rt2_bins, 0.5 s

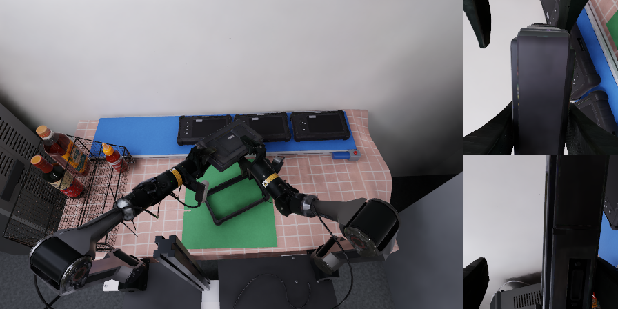R 318 -61 235, 83 56 -1, -15 21 -97, 79. L 296 38 240, 66 -70 -28, -19 21 -96, 35. Camera -140 -20 965, 51 -1 -86, -5 -100 -2

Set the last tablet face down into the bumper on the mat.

0 98 106 122 94 138 128 62 127 127 127 128 128 128 255
